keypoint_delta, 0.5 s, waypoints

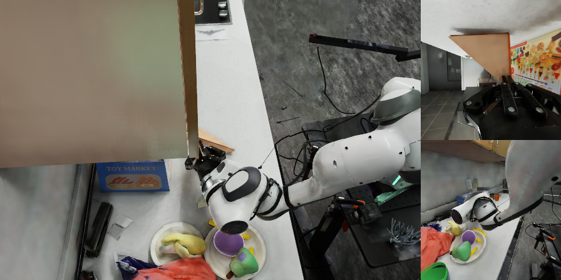R -29 953 751, -28 21 94, -95 4 -29, 8. Camera 1064, 1 78 63, 100 -1 0

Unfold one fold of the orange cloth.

R501501501493501497509501502
